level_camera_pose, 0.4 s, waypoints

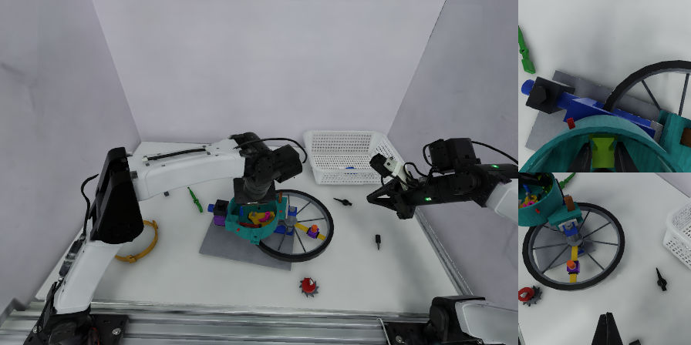R 297 455 425, -61 67 43, 58 0 82, 0. L -8 508 471, -9 87 48, 99 2 16, 15. Camera 666, 2 66 75, 100 -2 0
R574614356439567543558500582000 L498627368491587548599502516015

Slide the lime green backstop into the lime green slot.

L498629368491587549599501516000
